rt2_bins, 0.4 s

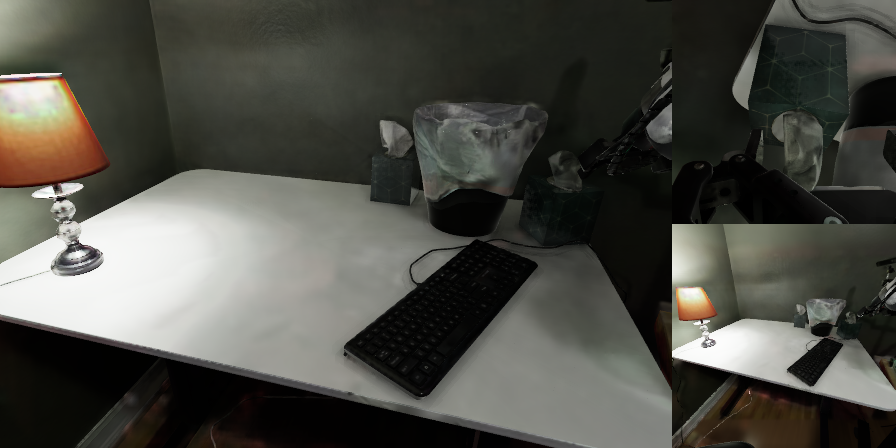R 230 -413 193, 32 -53 -78, 78 61 -10, 88. Camera 317 500 451, 43 -79 -43, -88 -47 0

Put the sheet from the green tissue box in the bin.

0 138 111 119 125 128 128 1
